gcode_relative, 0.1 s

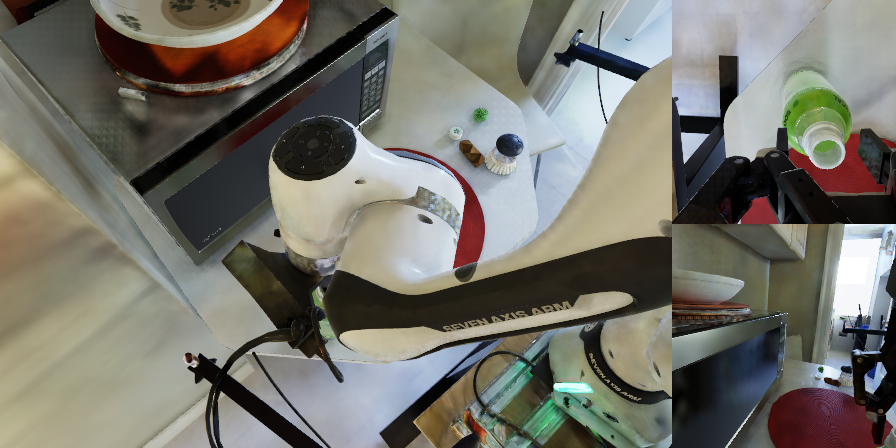R 357 293 201, -2 2 -100, 100 1 -2, 56. Camera 191 410 826, 34 -29 -89, -64 -77 0

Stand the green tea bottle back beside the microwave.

G91 G1 X0.3 Y-0.2 Z-0.3
